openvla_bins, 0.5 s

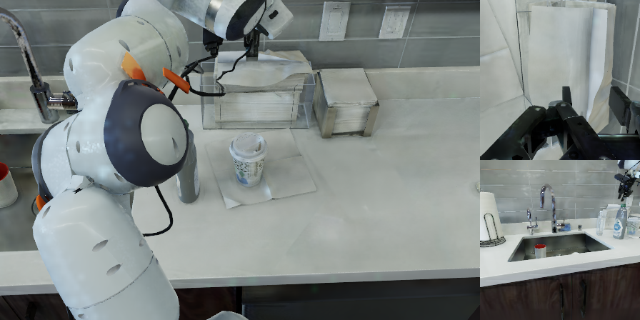R 27 -269 1088, 1 27 96, 0 -96 27, 45. Camera 862, 0 -70 -72

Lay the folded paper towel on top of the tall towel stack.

129 151 102 128 129 127 131
